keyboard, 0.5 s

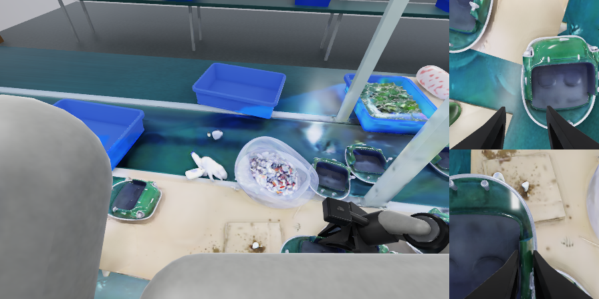R 223 492 200, -57 81 15, 21 -3 98, 13. L -438 493 227, 34 94 9, 14 5 -99, 37. Base. Camera 651, 0 72 70, 100 0 0

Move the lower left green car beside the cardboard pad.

R> d109 f14 s100 k2 e1 x13 L> a27 f47 s8 q1 l2
